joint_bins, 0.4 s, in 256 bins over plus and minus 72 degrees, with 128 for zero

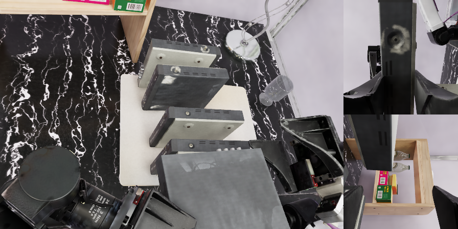R joints 7 28 29 -2 -80 -90, 143 -121 321, 4 100 0, 0 0 100, 87. L joints -43 31 28 2 80 87, 21 66 311, -55 -84 -1, -5 4 -100, 33. Camera 5 202 697, 42 -33 -85, -14 -94 29

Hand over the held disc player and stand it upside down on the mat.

129 128 128 128 129 128 254 128 127 129 125 128 130 0
